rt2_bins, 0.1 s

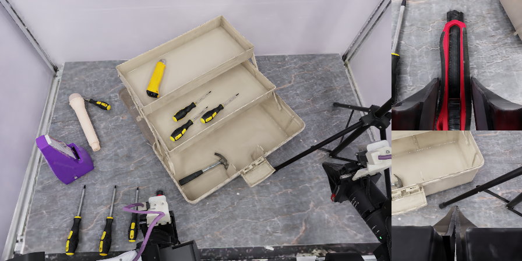R 229 -265 246, 92 22 -31, 23 -97 0, 0. L 156 143 26, 81 9 -58, 11 -99 0, 36. Camera 28 37 842, 45 0 -89, -3 -100 -1

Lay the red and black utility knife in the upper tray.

0 128 128 128 128 128 128 255 128 133 140 128 128 128 255
